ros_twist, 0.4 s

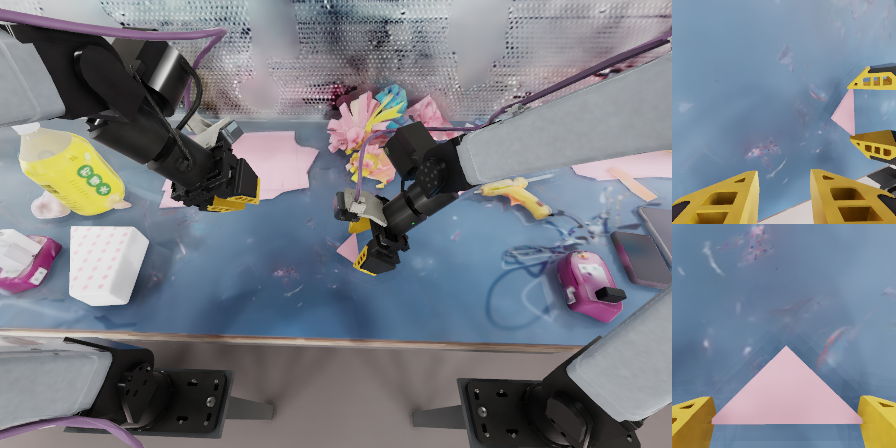R 242 -19 34, -12 65 -75, 99 10 -7, 70. L 257 156 143, 18 -46 -87, 1 -88 47, 23. Camera -17 4 461, 59 3 -81, 3 -100 -2

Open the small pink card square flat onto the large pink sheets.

right_twist: {linear: {x: 0.002, y: -0.006, z: -0.054}, angular: {x: -0.01, y: 0.01, z: -0.01}}
right_gripper: {position: 0.067}
left_twist: {linear: {x: -0.010, y: -0.108, z: -0.104}, angular: {x: -0.34, y: 0.18, z: -0.06}}
left_gripper: {position: 0.022}
